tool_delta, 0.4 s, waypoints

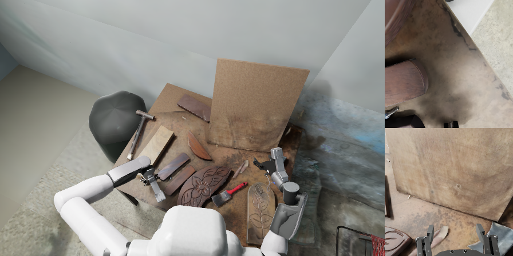R 379 1068 426, -16 58 80, 98 0 19, 70. L -193 1251 351, 0 100 0, -86 0 -51, 7. Camera 1260, 2 87 49, 100 -2 0

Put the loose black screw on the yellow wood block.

L502501473500500500493
